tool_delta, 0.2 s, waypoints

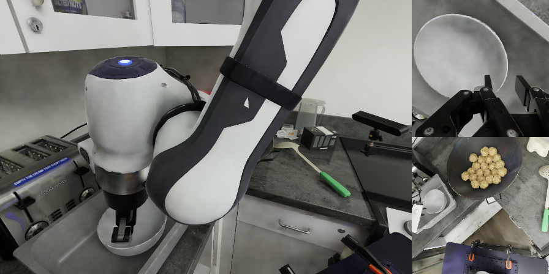R -158 361 286, -20 96 17, 12 20 -97, 36. Camera 492, 0 46 89, 100 -1 0

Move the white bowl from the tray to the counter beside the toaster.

R493501516501500501499
